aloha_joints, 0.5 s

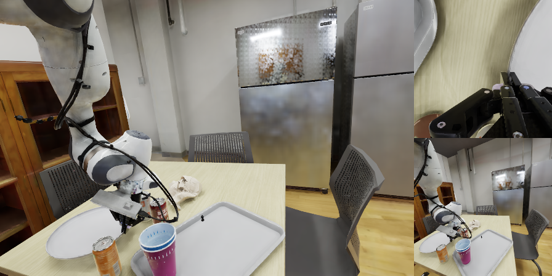R joints -14 27 25 -139 31 163 -30, 463 142 51, -2 35 -94, -11 93 35, 4. Camera -20 -358 490, 91 33 -25, 31 -94 -11
[-0.242, 0.475, 0.436, -2.423, 0.546, 2.847, -0.525, 0.05]

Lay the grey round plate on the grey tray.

[-0.304, 0.058, 0.403, -2.471, 0.517, 2.451, -0.453, 0.00]
